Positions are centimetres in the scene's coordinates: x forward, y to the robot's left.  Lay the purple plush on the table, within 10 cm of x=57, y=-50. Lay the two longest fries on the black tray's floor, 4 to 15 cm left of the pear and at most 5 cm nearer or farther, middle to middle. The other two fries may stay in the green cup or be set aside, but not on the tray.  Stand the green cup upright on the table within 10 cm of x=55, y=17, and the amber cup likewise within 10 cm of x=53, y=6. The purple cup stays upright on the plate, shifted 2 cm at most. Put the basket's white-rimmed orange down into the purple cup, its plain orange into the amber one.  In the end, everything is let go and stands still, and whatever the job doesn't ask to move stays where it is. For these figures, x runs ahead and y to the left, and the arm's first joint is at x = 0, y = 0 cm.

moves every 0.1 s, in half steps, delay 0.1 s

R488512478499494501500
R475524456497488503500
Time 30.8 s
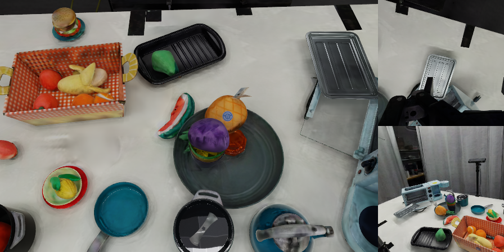C564 R571541412524597502592476530088e502482517

R460536434496482504500
R452544416496478504500
R451546409496476504500
R452544407495476506500
R452540407495476506500
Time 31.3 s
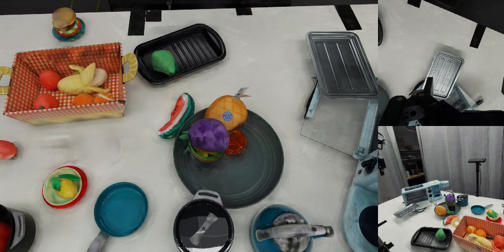C564 R564549401522598504589478541088e504479510

R455536407495476506500
R453534406495476506500
R455534404493476507500
R453534403493476507500
R453534403493474507500
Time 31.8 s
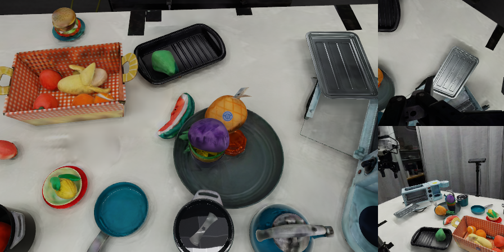C564 R555557387518598504583483553088e506477498

R453534403495474506500
R452536402495474506500
R452536402495476506500
R452536402496476507500
R452536402495476509500
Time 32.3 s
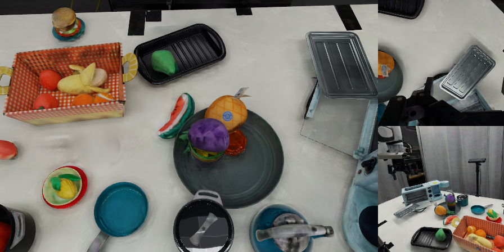C564 R547565373514599505575486565088e509476484

R452536402493474507500
R453536400493474507500
R450536400495474506500
R450536400495476506500
R449538399493476507500
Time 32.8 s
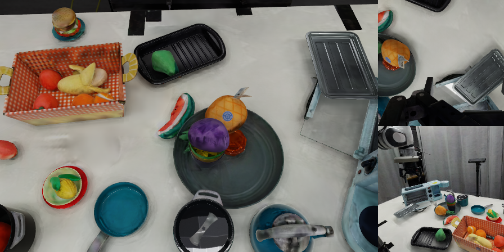C564 R539572359510599505565490575088e511477471

R449538399493476507500
R450538400493474507500
R450538400493474507500
R449538399493474507500
R449538399493474507500
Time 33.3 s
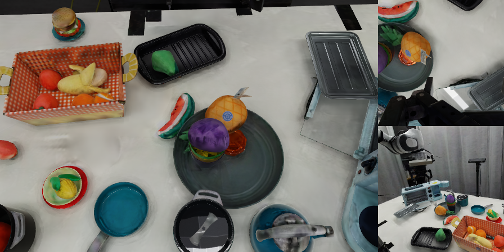C564 R531580344506600504555494584088e513481457

R449538399493474507500
R449538399493474507500
R449538399493476507500
R449540399493476507500
R449540399493476507500
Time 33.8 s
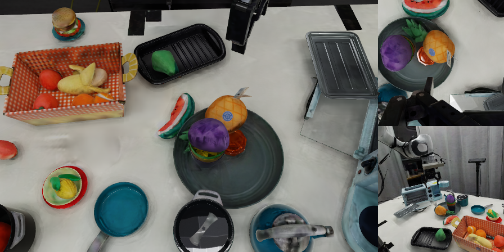C564 R522588330503600502543497590088e513487444

R449544399495480506500
R449544399496486504500
R461532421497490503500
R466530425497494503500
R470526432497494503500
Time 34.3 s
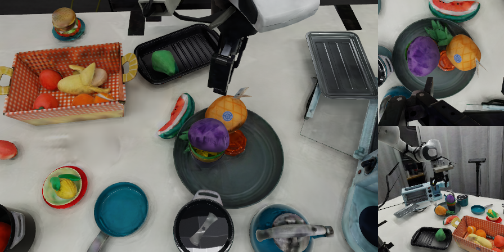C564 R515597317501600501536499593088e513496432

R472522436
R477514451
R477512457
R480510463
R480508465
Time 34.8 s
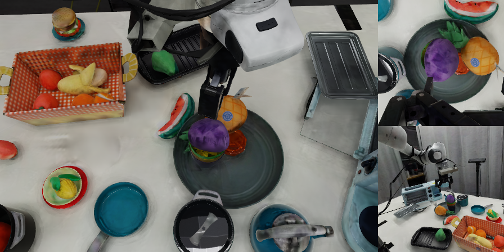C564 R512601310500600500535500594088e512502426

R482506470
R483506474
R485504475
R485504478
R486504479
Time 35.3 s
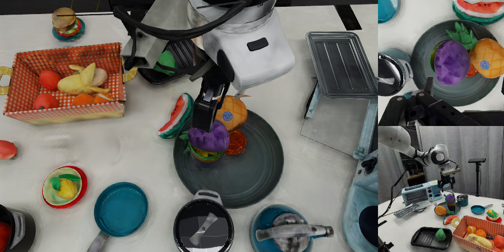C564 R510604306499600499535501594088e512505423

R489500482
R492498488
R494494492
R495492493
R494492495
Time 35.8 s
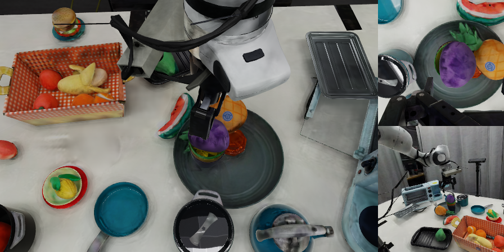C564 R509605305499600499535501594088e511507421

R494492495
R496494496
R497498497
hold
hold
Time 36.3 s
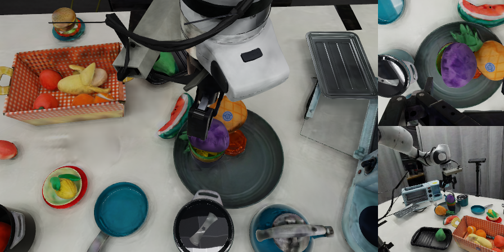C564 R508604304499600500534500594088e511508421

hold
hold
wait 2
R504526498500504497500
R506552497500506497500
R506550497
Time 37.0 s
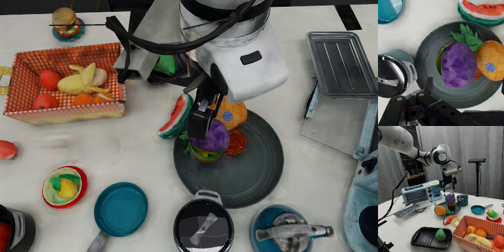C564 R509606304500600501534499594088e511509420

R503560494
R502558489494506500500
R502554489494506500500
R502540489494506500500
R502534491494506500500
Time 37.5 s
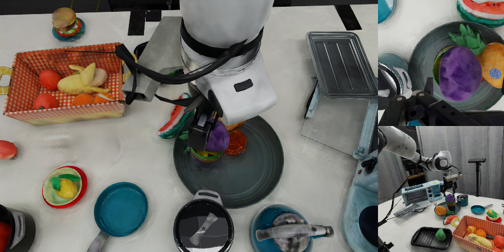C564 R508616304500600503534497594088e511512418

R502530491494506500500
R504526490494506500500
R504526493494506500500
R505526491493506499500
R505524491493506499500
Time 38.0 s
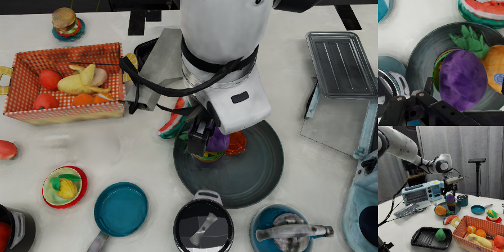C564 R508620304500600503534497594088e511515416

R504524493494506500500
R504522496494504500500
R503516494494504500500
R504510493494504500500
R504506493494504500500
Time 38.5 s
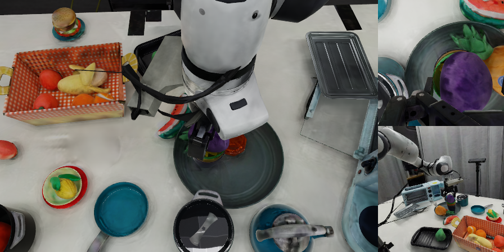C564 R508623304500600503535497594088e511516415

R504504493494506500500
R504504493493506499500
R504504493494506500500
R503504497496504499500
R501504501
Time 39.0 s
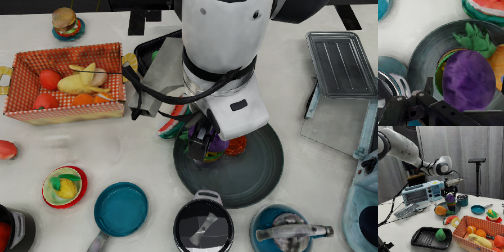C564 R509624303500600501536499593088e511516415

R500502503
R499500504
R499498504
R499496504
R502494504
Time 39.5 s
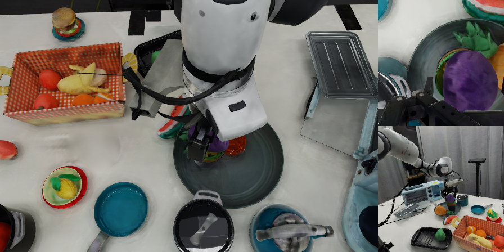C564 R509624303500600500537500593088e511516415

R502494504
R502494504
R500494503
R499496504
R500498503
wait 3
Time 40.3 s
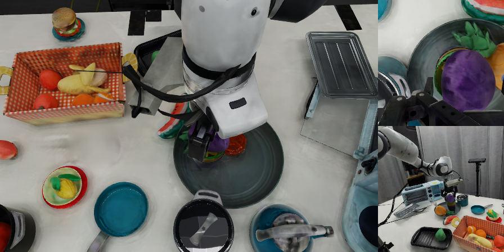C564 R509624303500600500537500593088e511515416

R500500500500500500460
R500500500500500500460
R500500500500500500460
R500500500500500500460
R500500500500500500460
